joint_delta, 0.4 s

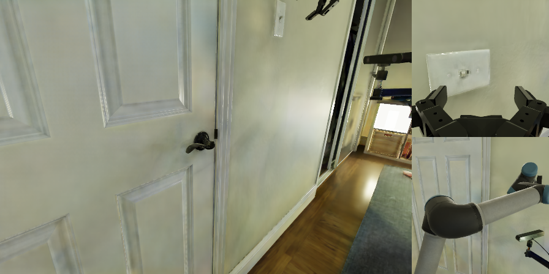R joints -227 -70 62 -129 -57 63, 711 -365 575, 82 -8 -57, -57 5 -82, 85. Camera 407 526 357, 62 -71 -32, -75 -66 1

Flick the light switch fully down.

R507520488491495506500
